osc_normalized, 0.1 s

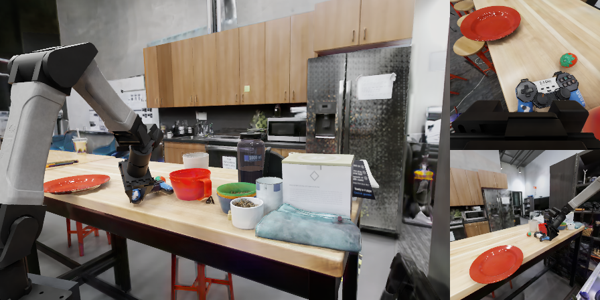R 425 61 19, 43 53 -73, 76 -65 -2, 31. Camera -252 -437 279, 95 28 -15, 28 -96 -4

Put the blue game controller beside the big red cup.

[-0.002, -0.001, -0.002, 0.000, 0.000, 0.000, 0.58]
